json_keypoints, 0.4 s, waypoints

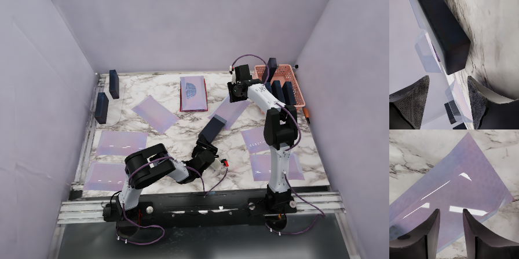R 529 -202 64, 55 10 -83, 19 -98 1, 31. L 297 -20 40, 84 -38 -39, -31 25 -92, 52. Camera -148 45 959, 49 -3 -87, -4 -100 1
{"right": {"points": [462.9, -214.0, 163.5, 524.5, -176.5, 64.1, 534.3, -227.0, 64.5]}, "left": {"points": [196.8, 24.9, 87.1, 286.2, -11.5, 7.3, 308.8, -29.4, 73.2]}}

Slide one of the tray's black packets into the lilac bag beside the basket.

{"right": {"points": [457.4, -215.6, 155.7, 513.1, -179.3, 52.6, 522.7, -228.8, 52.8]}, "left": {"points": [211.6, 12.1, 87.5, 299.9, -31.3, 10.0, 320.5, -48.8, 76.5]}}
